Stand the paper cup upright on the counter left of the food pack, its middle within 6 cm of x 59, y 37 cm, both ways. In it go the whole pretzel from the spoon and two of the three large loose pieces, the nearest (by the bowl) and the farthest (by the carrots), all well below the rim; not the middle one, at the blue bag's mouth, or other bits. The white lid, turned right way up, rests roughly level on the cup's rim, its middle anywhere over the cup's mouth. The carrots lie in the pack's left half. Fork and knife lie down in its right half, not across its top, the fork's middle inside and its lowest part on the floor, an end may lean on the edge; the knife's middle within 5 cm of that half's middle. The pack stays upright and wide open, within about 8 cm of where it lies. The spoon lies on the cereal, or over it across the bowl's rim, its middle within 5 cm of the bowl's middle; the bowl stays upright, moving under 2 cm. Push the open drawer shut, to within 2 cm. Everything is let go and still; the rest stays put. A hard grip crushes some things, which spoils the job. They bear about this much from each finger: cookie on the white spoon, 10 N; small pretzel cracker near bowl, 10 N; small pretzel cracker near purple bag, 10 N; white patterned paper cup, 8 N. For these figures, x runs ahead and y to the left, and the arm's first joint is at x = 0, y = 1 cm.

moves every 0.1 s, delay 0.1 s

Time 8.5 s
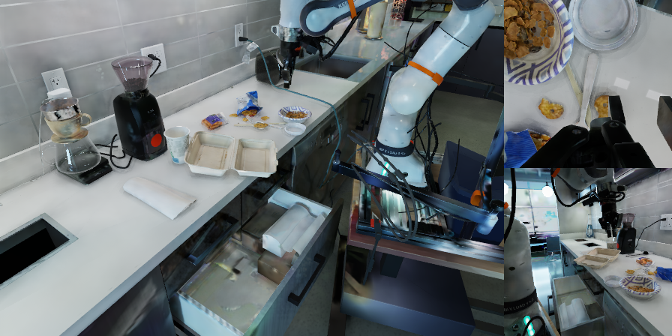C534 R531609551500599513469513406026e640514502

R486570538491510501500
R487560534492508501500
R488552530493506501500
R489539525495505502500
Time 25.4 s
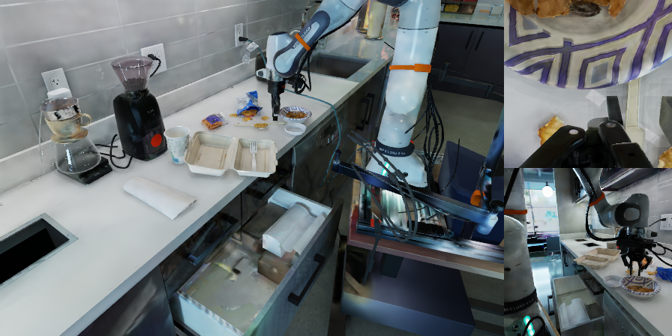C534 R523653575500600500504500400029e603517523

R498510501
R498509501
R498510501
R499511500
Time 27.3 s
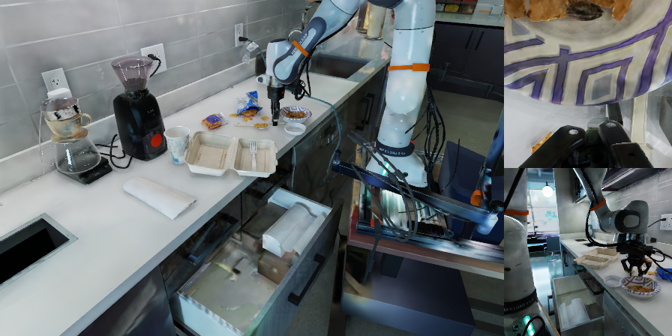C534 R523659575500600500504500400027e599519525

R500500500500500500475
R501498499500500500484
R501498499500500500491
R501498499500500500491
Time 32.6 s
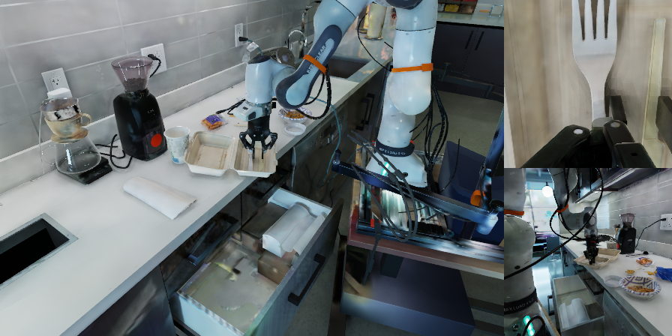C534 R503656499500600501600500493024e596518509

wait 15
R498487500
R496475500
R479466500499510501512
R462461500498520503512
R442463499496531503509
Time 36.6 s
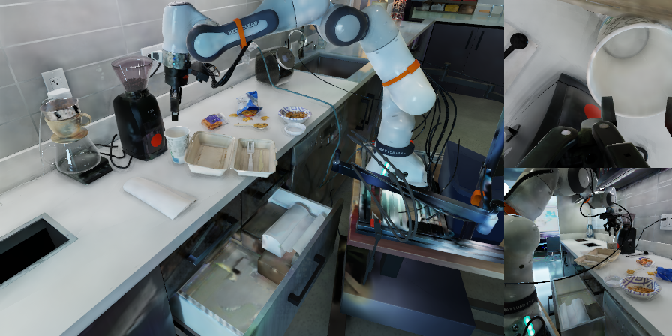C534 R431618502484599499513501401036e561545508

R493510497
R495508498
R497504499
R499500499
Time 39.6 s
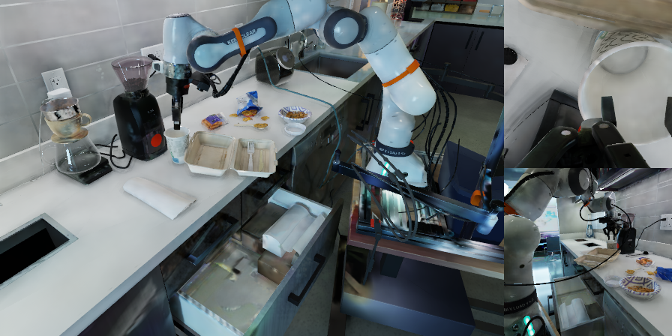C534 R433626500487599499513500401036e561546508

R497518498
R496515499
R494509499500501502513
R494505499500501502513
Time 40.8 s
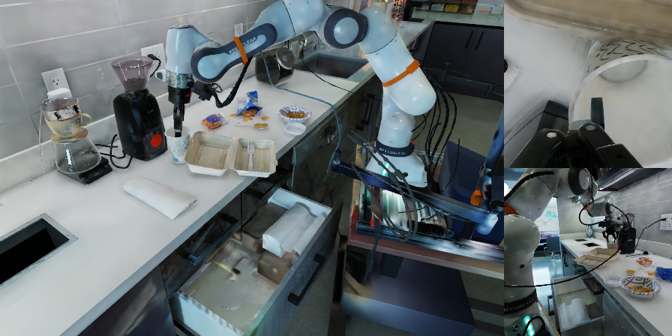C534 R433632500485599498513500401049e561546508

R498501500
R498503500
R498505500
R498505500
R499504500
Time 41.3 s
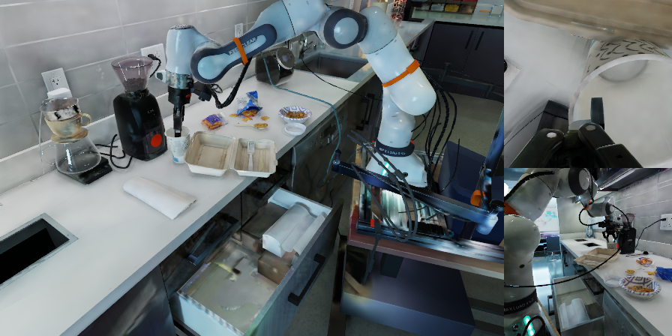C534 R432633500485599498512500401049e561546508

R499502501
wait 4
R499501501
hold
R499502500
R499502500
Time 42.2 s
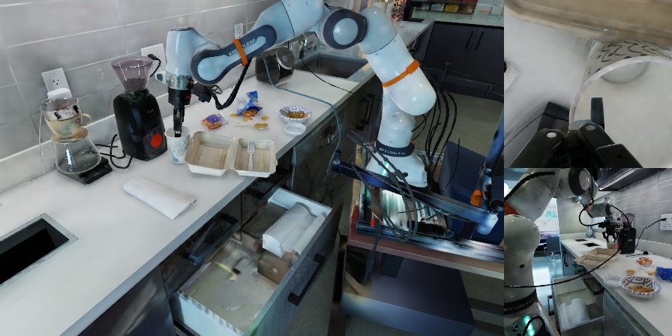C534 R432634500485599498512500401049e560546508

R499502500
hold
R499501500
R499501500
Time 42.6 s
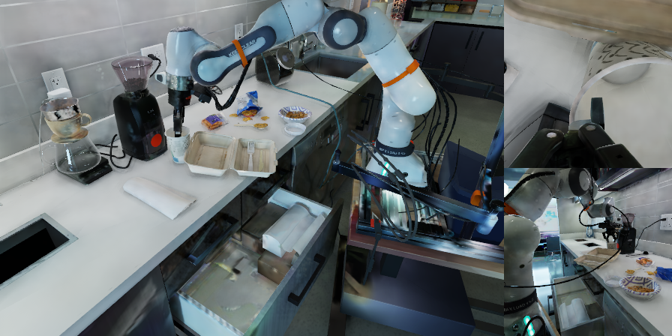C534 R432634500485599499513501401049e560547508

hold
R499501499
hold
R499501499
R499501499
R499501499
R499501499
R499501499
R499502499
R499502500
hold
R499501500
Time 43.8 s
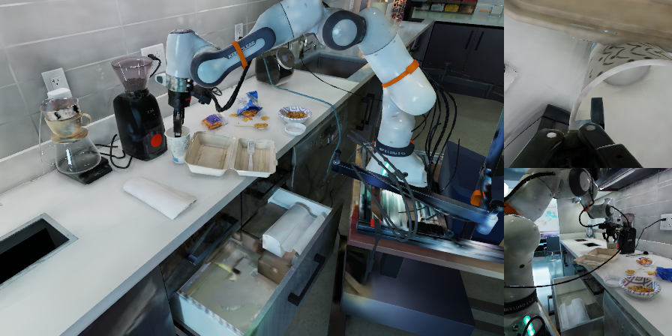C534 R432635500485599499512501401049e560547508

R499501500
R499502500
R499502500
R499502500
R499502500
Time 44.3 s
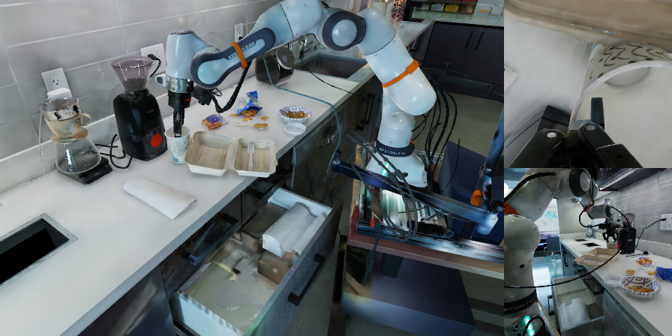C534 R432636500485599499513501401049e560547508

hold
hold
R499501500
hold
R500500500
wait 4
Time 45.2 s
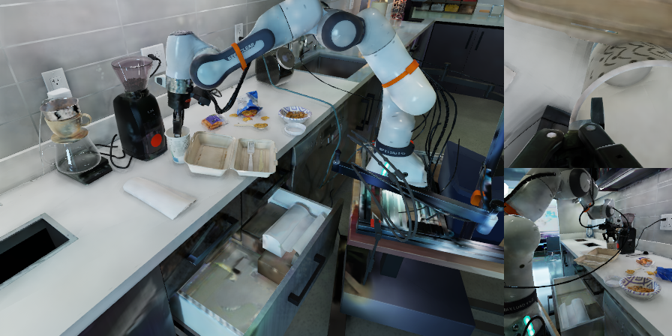C534 R432637500484599499513501401049e559548508

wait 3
R500490500
R500479500
R501476500
R504476500
R508483501
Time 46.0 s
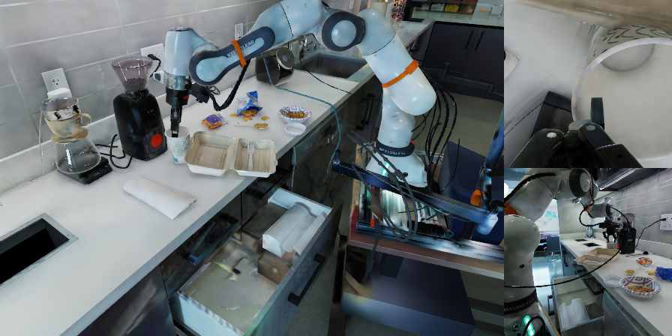C534 R429633499482598498512501401049e559548508

R510489501
R511494501500500497500
R511496501500500497500
R511496501500500497500
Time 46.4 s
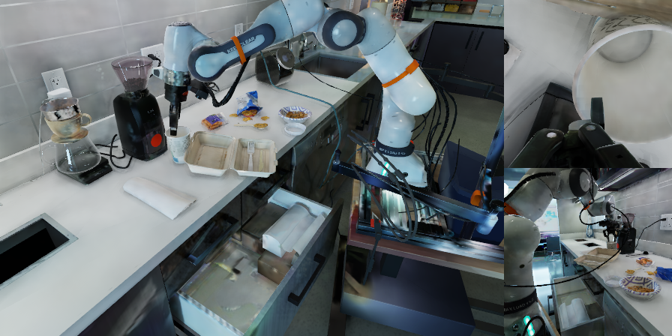C534 R429630499482598498512501401049e560547508

R511496501500500497500
R510496501
R508496501
R505498500
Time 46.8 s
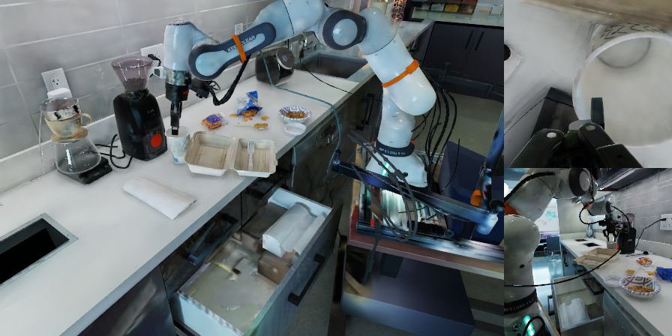C534 R430629500484599499512501401049e560547508

R504500500
R503502500
R502503500
hold
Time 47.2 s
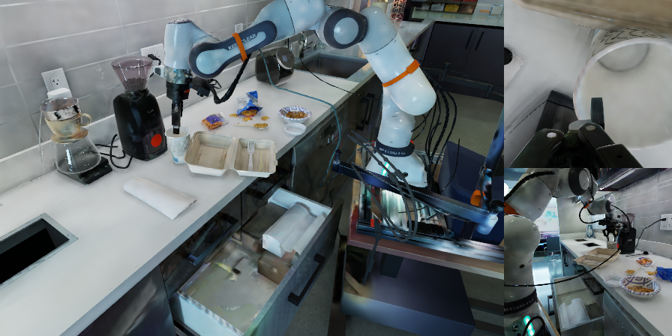C534 R432629500485599499512501401049e561546508

hold
R498499499
R498499499
R498499499
R498500499
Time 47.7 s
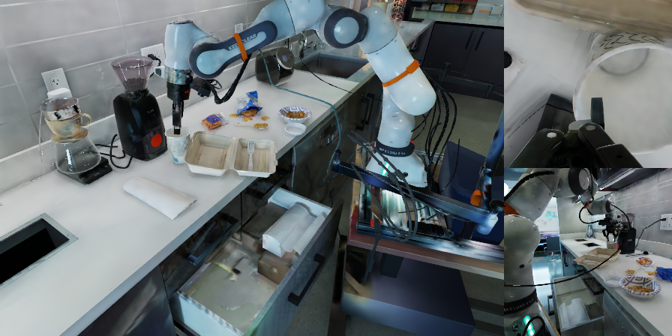C534 R432629500485599499512501401049e561546508

R498500499
hold
hold
hold
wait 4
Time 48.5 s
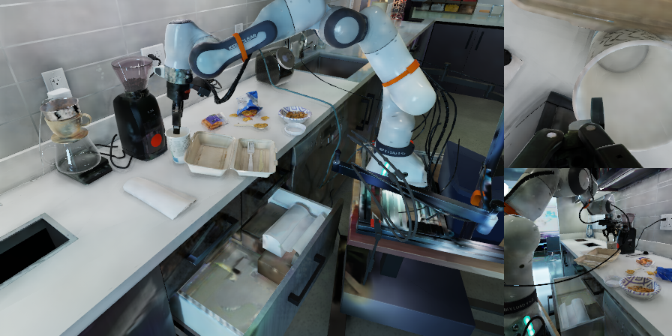C534 R432629500484599499512501401049e561546508

R500501500500500500487
R500501500500500500487
R500501500500500500490
hold
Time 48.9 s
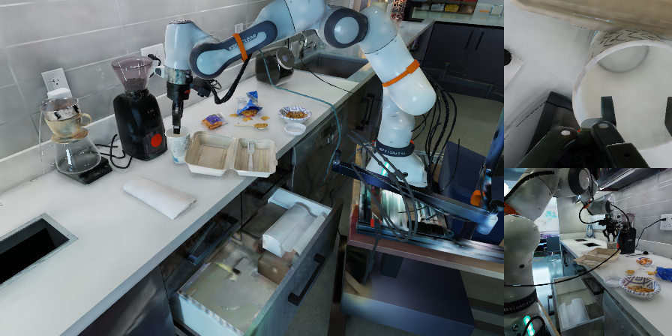C534 R432629500484599499512501401036e561546508

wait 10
R500491500
R500482500
R500474500
R500469500
R502474500
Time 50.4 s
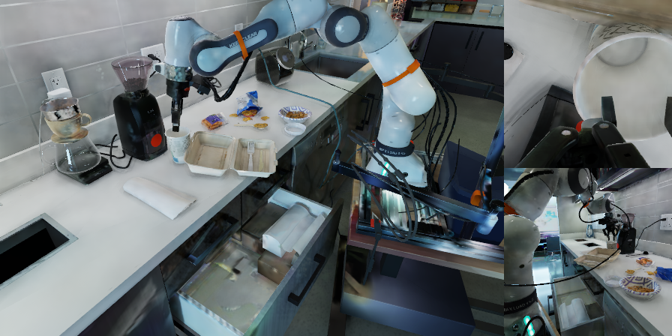C534 R431625500482598498512501401036e562545508

R503481500
R503490499500500497500
R503495499500500497500
R503497499500500497500
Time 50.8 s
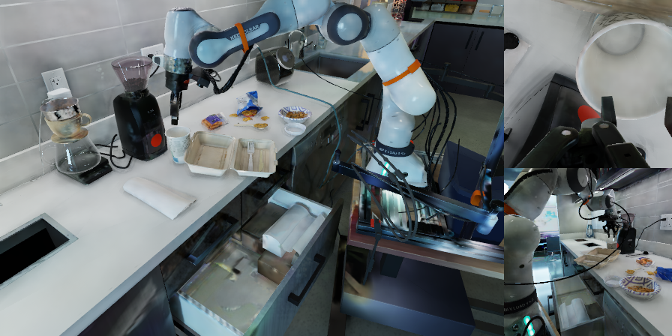C534 R431621500482598498512501401036e563543508

R503497499500500497500
R503497499500500497500
R502497499500500497500
R501497499
R499499499
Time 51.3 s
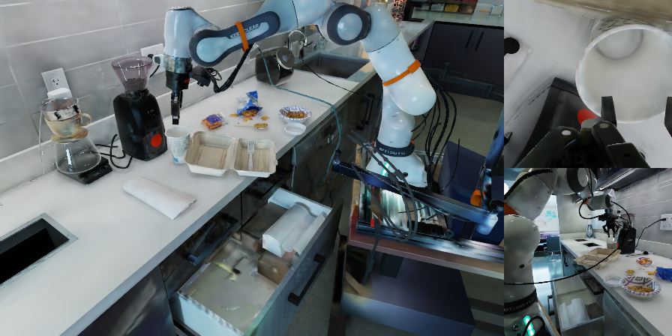C534 R432620500484599498512500401036e563543508

R498501499
R497503499
R497504500
R498503500
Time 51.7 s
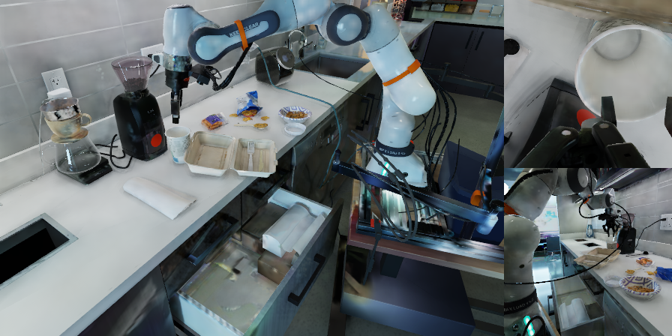C534 R432619500485599498512500401036e562544508

hold
hold
R500498500
hold
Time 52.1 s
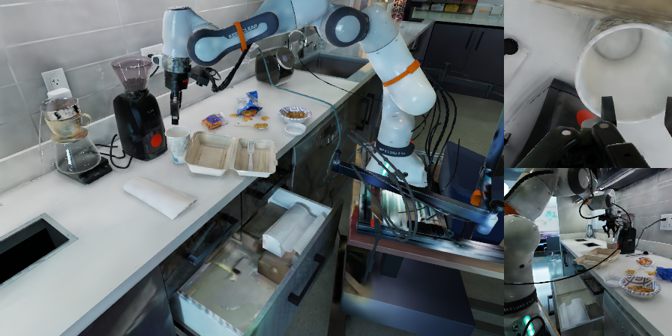C534 R432620500485599498512500401036e562545508

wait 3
R503509501
R504517501
R504524502
R503527502
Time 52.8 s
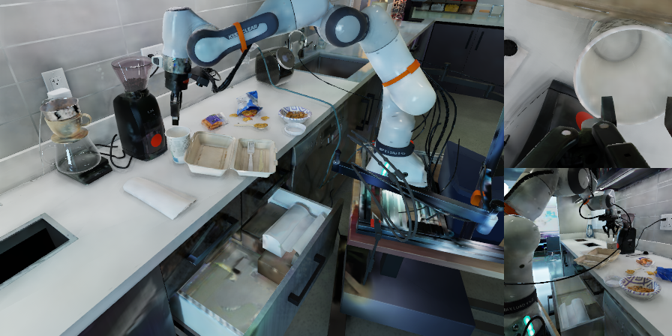C534 R432622499485599498512500401036e561545508

R501527502
R500526503
R499522503
R499518504
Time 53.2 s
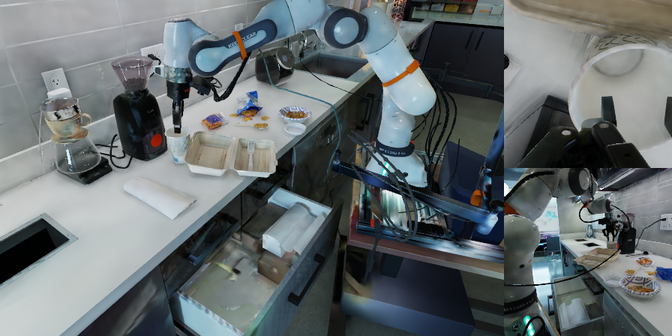C534 R433629499487599498512500401036e561546508

R499512504501500502513
R499507504501500502513
R499504505501500503511
R499503505
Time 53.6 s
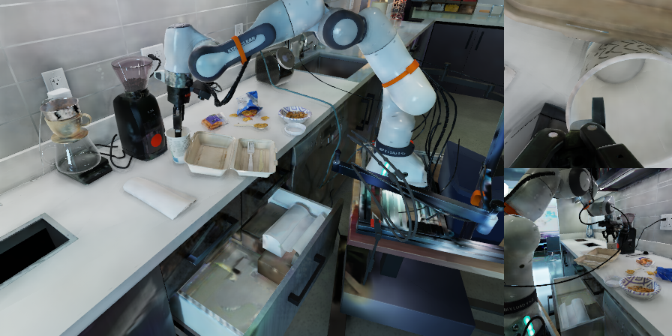C534 R433632499487599498513500401048e560547508

R499503505
R500503505
R501502505
R502500504
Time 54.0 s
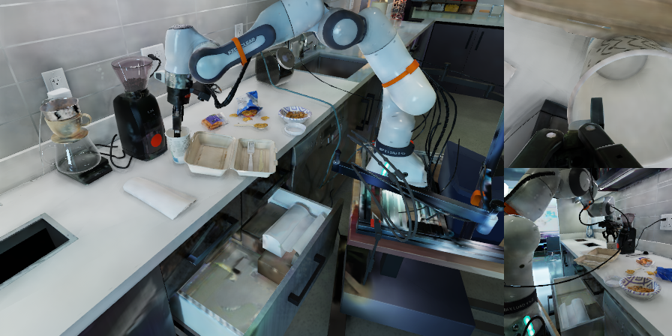C534 R432633499485599498512500401049e560547508

R503498503
R503496502
R503496501
R502500501
